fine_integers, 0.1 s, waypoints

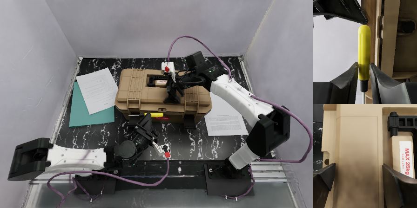R 298 -12 223, 3 85 -53, 100 -6 -3, 71. L 183 60 214, 82 -58 -1, 0 2 -100, 18. Camera -121 24 846, 51 1 -86, -1 -100 -2
29786,-1167,22306,-16647,-15400,-8921,7099,18336,6046,21424,-8473,16595,-16286,1782

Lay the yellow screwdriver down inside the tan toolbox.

30719,-1122,24859,-16849,-14099,-7369,2967,18336,6046,21451,-8479,16582,-16302,0
